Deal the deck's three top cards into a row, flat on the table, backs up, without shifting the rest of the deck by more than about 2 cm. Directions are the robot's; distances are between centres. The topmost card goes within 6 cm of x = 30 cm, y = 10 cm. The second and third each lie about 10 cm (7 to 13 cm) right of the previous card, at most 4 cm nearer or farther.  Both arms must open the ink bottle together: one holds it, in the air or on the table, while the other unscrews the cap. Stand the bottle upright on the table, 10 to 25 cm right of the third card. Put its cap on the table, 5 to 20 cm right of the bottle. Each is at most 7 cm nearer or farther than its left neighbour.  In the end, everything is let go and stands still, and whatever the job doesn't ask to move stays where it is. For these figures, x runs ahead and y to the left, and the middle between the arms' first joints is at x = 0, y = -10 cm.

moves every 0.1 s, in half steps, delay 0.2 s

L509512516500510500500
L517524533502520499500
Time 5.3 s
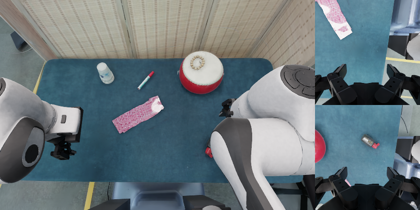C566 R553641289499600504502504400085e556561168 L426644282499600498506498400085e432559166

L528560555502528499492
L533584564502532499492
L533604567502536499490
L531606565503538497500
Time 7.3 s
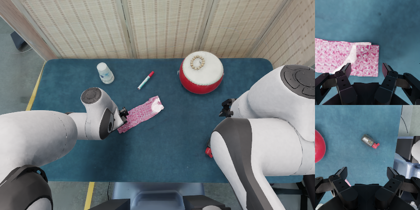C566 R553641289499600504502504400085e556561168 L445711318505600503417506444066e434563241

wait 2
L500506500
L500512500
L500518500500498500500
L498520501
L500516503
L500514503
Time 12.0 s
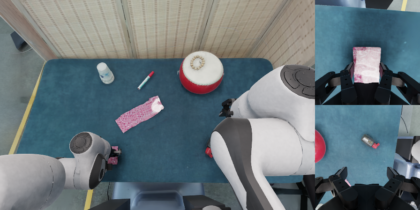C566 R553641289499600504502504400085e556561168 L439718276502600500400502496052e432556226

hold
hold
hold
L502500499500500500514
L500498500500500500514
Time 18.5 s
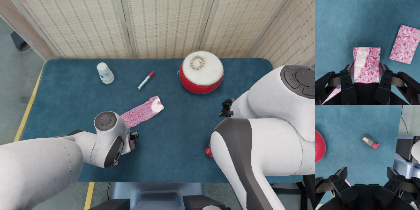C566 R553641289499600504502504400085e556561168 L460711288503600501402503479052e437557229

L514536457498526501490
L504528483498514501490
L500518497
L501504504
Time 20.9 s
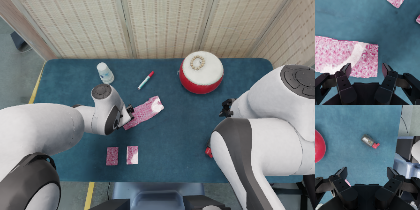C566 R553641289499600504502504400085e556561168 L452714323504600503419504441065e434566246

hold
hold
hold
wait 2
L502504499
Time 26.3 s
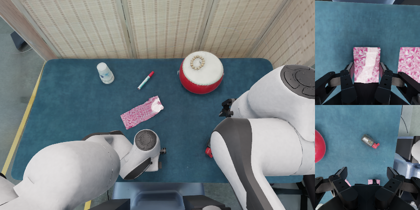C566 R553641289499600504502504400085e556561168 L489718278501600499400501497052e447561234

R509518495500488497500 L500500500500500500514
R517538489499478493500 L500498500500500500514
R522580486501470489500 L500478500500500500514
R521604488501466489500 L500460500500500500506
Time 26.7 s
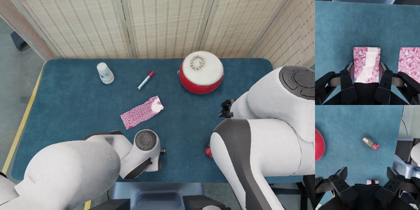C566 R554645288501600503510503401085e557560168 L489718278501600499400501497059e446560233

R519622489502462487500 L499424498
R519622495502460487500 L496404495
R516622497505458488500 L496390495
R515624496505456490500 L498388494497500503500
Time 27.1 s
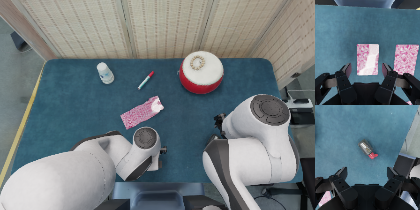C566 R558667285509599505538502407085e557558174 L489705279502600500400502496065e443556221

R515622496507456489500 L499408496
R514616498507458489500 L500424497
R511596501508462491500 L497452497
R508582504508462491500e512494644 L497464497
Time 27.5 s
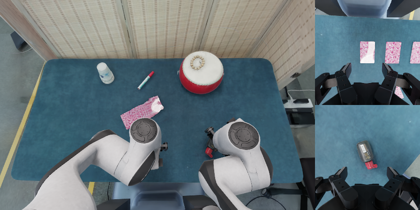C566 R561692284514598512565500424085e557553192 L489685279500600499400500496065e439552201

R505558503508466494500 L500482497
R503540503506468495500e508508593 L500494497
R500522503504482499500 L497502497
R501508502
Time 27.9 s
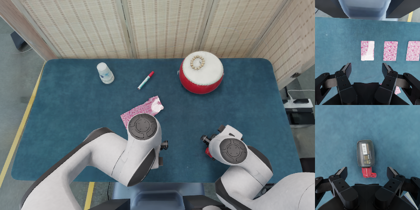C566 R562704284515597520581500441085e558552212 L489681279500600499400500496065e437552196

R498498504
hold
hold
hold
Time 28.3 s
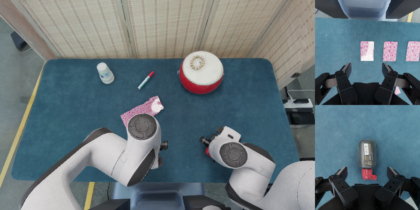C566 R562705284514597521582500443085e559553217 L489681279501600499400500496065e437552196

hold
R510508515509500492500
R518518527517500489500
R526536541524500482500e507520586
R529550546529500481500e503526597
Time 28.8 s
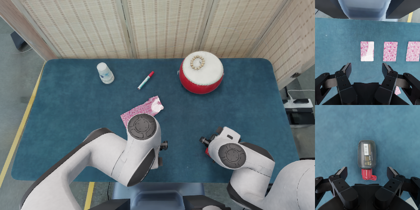C566 R563705285518595525582500443085e559553220 L489681279501600499400501496065e437552196

R525552545530498483492e497526589
R519552544530498485492e496528582
R513540531519498492460e501522560
R502524512504498499460
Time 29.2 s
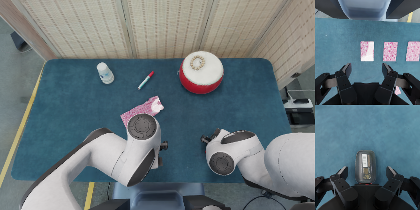C566 R568713292528588539582499443077e560556231 L489681279501600499400501496065e437552196

R502500499498500501460
R504494502500500500465
R500502497498500501474
R499502496498500501482
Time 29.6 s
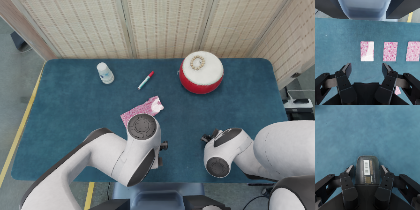C566 R568716294529586542582500443047e560559237 L489681279501600499400501496065e437552196

R500490497498500501484
R500478497500500500484
R502464499500500500484
R502458499
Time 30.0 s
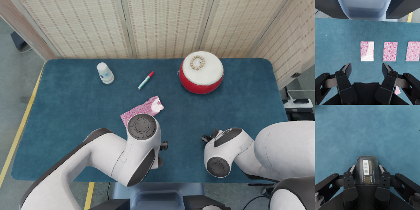C566 R568715294528587541582500443045e559558235 L489681279501600499400501496065e437552196

R500474497
R503490497
R502502499
hold
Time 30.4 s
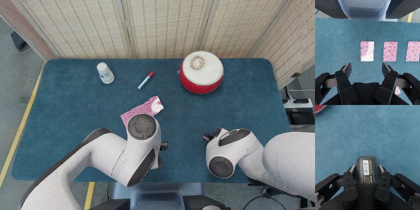C566 R568709293528587541582500443045e559555229 L489681279501600499400501496065e437552196

hold
hold
R493494498488508507490
R484488493479516515490
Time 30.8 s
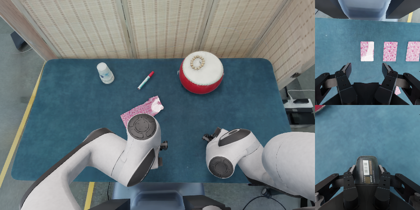C566 R568709293528587541582500443045e559555228 L489681279501600499400501496065e437552196

R467480491470522523490
R459476485468524524490
R441482474462530535490
R433480476455536546490e470486439
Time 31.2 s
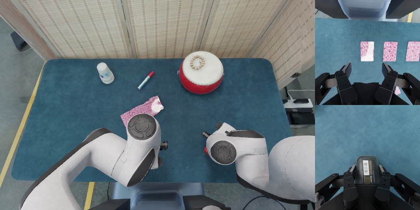C566 R564707292522594525575500434045e559555226 L489681279501600499400501496065e437552196

R424480472448544559490e473488449
R413484458440552574490e479492463
R392486447435560594490e485496482
R369488438432566612490e487500500
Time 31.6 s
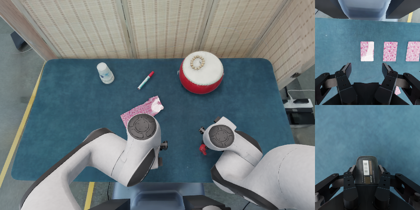C566 R561705293518598510565496424045e557554222 L489681279501600499400501496065e437552196

R340492434435570631490e490504522
R312490436441574644490
R290492447451576656490e493518566 L521494500
R278490463462578660490e494524586 L541488502
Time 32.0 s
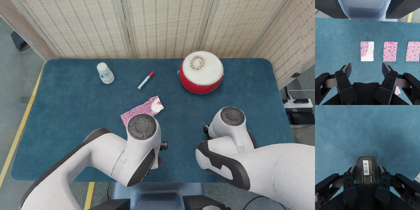C566 R560706287503599489551489415045e556554223 L489681279501600499400501496065e438552196

R276490482475578657490e495534606 L580482505501500502492
R285492503487578649490e497546623 L603484510500500503492
R320498526500574631490e500558636 L616492510500500503491
R363506542506568610490e506568641 L612498512
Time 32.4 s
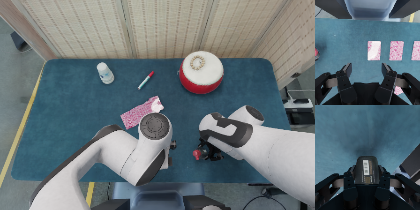C566 R543709276452584473531488406045e556557233 L502678279500600500400500497057e440552201

R418510546511552575490e509560613 L591506512
R469516534511528538490e508544574 L576508509
R495506510504506507490 L548508507
R493490504 L532506504
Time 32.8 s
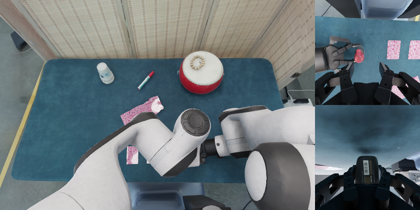C566 R526712280413550498503500400045e557565249 L522678281500600499400500497054e445554213

R496492501 L513504502
R500502494 L504504502
hold
hold
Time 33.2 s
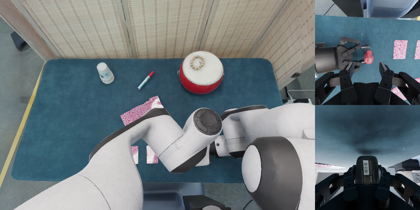C566 R526711281414550497503500400045e557566251 L526678281500600499400500497054e447555217

hold
hold
hold
hold
R500502500
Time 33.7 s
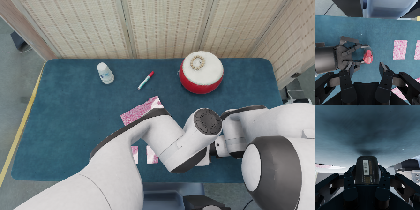C566 R525711281413550497503500400045e557566251 L526679281499600499400499497054e447555217

R500504500
R500508500
R500512500
R500512500
R500512503
R500510503
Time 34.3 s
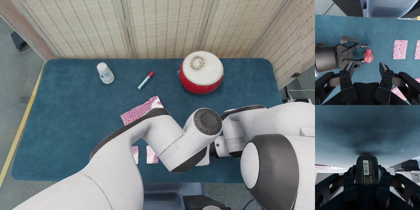C566 R526712281413550496504499400045e557567252 L526679281500600499400499497054e447555217

R498510501
R500512500
R500512500
R500516500
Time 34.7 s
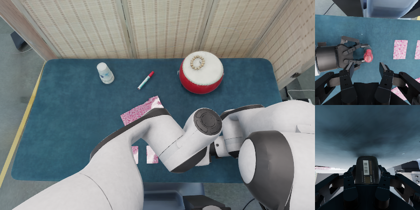C566 R526713281413550497504499400045e557568253 L526679281500600499400499497054e447555217

R500500500500500500490
hold
hold
hold
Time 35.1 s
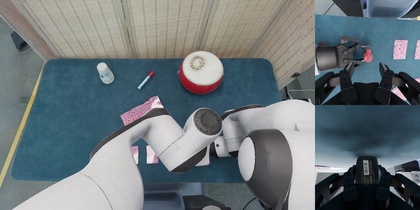C566 R526713281413549497504500400045e557568254 L526679281500600499400499497054e447555218

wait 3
L498518501
L496536501500504500500
L496560501499506498500
L496564501499506498500
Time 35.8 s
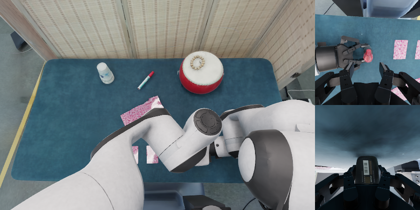C566 R526713281413549497504499400045e557568254 L526682281499600499400499498054e448556220

L497558503502506499500
L498548501
L500528500501502502460
L500514500500500500460
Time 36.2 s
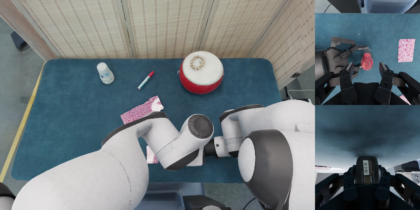C566 R526713281413549497504499400045e557568254 L525694281500600499400500502054e450559227

L501500502500500500460
L499498498500500500467
L499500498500500500477
L499500498500500500481
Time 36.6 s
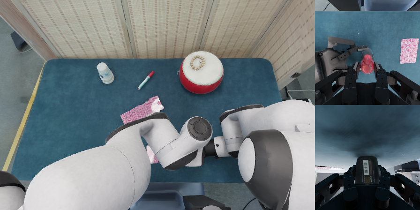C566 R526713281413549497503499400045e557568254 L525696281500600499400500502027e450560229

L499500498500500500481
L499500498500500500481
L499500498500484500490
L499500498500468500490
L499500498500450500490
L499500498500440500490
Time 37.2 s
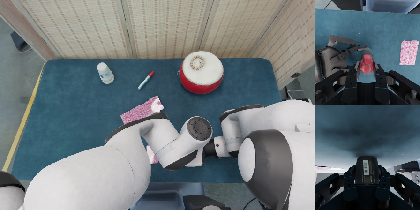C566 R526713281413549497504500400045e557568254 L525696281500600499400500490027e451560229

L499500498500434500490
L500500497500432500490
L500500497500430500490
L502498499500430500490
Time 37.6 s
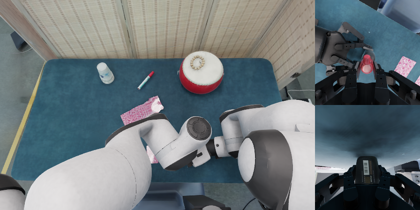C566 R526713281413549497504500400045e557568254 L525696281500600499417500445027e451560228

L502496499500434500490
L502496499500436500490
L502492499501436502490
L503490500503436500490
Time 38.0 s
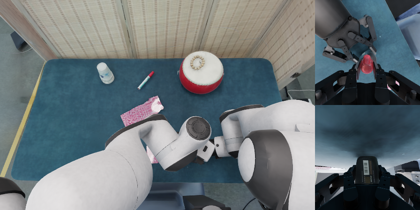C566 R526713281413549497504500400045e557568254 L525696281500600499454499411027e452559227

L503490500502438499490
L503492500500440500490
L503494500500444500490
L503492500500448500490
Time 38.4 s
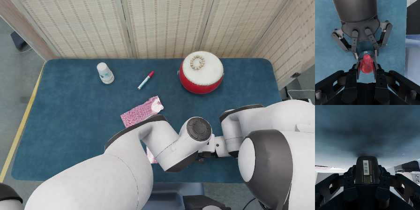C566 R526713281413549497503500400045e557568254 L525695281501600499500499400027e452559225

L503490500500458500490
L501488502502468499490
L501474502502484499490
L501462502
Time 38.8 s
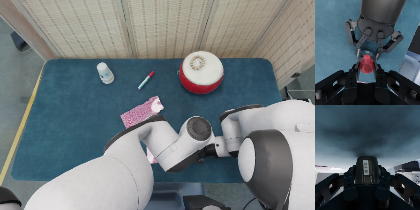C566 R526713281413549497503500400045e557568254 L525693281500600500531500405027e452558224

L501452502
L503452500
L502474499
L499492498
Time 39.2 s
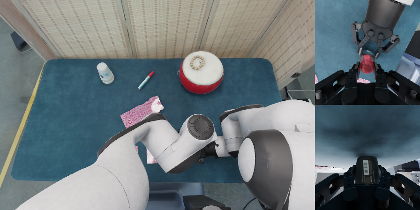C566 R525713281413549497504499400045e557568254 L525685281501600501533500406027e450557220

hold
hold
hold
hold
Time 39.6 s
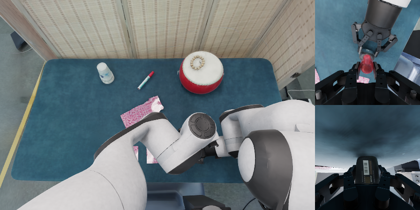C566 R525713281413549497504499400045e557568254 L525685281501600500533500406027e449556219

R503500500500500500533
R503500500500500500533
R507496499500500500533
R508492501501500502524
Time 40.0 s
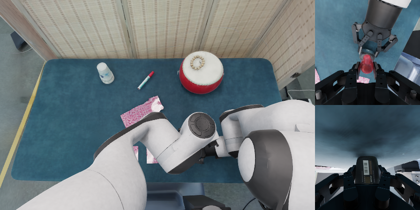C566 R526713281413549497503500400054e558568254 L525684281501600500533500406027e449556219

R528482502501500502516
R544472502498500501508
R579456504 L518498500
R602446506499500498500 L537496500
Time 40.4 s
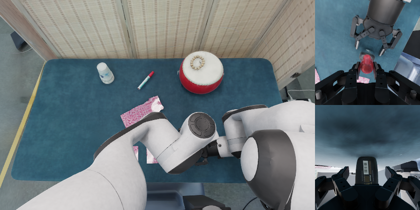C566 R531711281413549497504500400078e560567251 L525684281501600500533500405027e449556219

R623442506501500489500 L574498503
R623444503501500483500 L595500504
R619448502499498477500 L602520506
R620454503498498476500 L593536505
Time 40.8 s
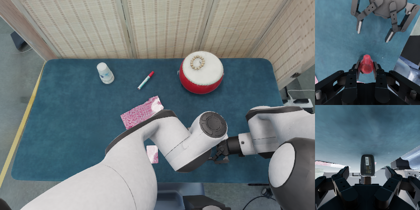C566 R555701282417556498503501400078e566562242 L538684281502600500532499405027e454560224

R626456504500500472500 L559572505
R623456503501500473500 L534594506
R605462500501500473500 L510604505
R587472500498500476500 L505600506
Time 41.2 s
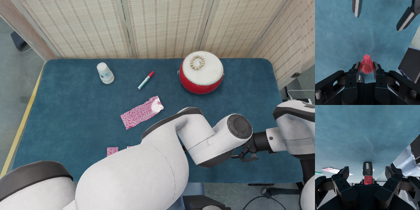C566 R581692283429571498503501400078e568557230 L551696281501600499533499405027e465568234

R557482502499500477500 L505574503
R540486501500500482500 L505558503
R516492500499500490500 L503532503
L501516504
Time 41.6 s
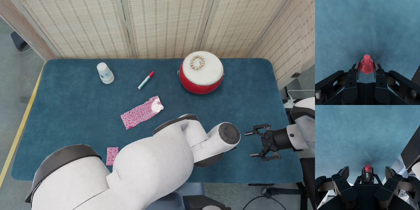C566 R596688283442581498503500400078e569555224 L552714281501600499533499405027e471576240

L500504503
hold
hold
hold
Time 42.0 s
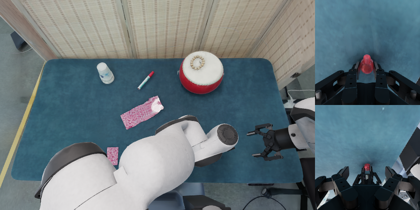C566 R596687283443582497504499400078e569555222 L552715282501600499533499405027e472578241

L500500500501500502522
L500498500501500502522
L500486500500500500522
L498474501500500500514
